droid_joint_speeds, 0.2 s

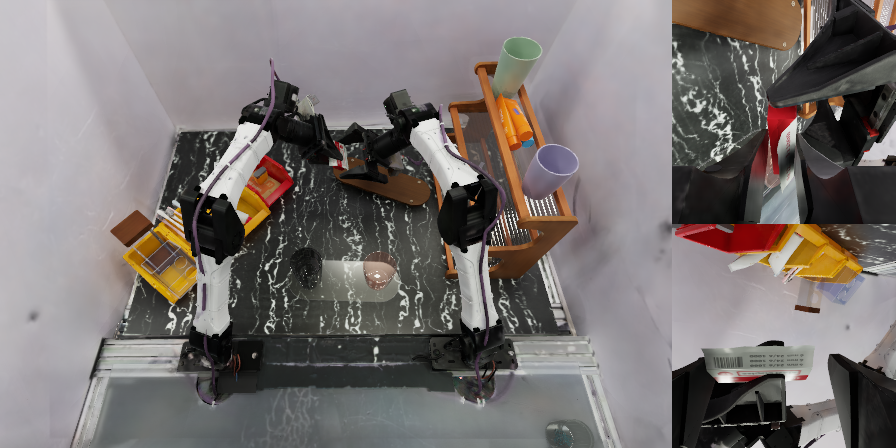R joints 19 133 132 -68 -48 105, 438 0 212, -2 78 -63, -98 -15 -16, 89. L joints -19 126 127 -54 37 -37, 444 17 223, 25 -73 -63, -5 -66 75, 16. Camera -176 2 947, 50 2 -86, 0 -100 -2

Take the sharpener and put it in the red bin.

[-0.10, -0.02, 0.15, -0.33, 0.02, -0.26, 0.01, 0.01, 0.01, 0.02, -0.01, 0.00, 0.01, 1.00]
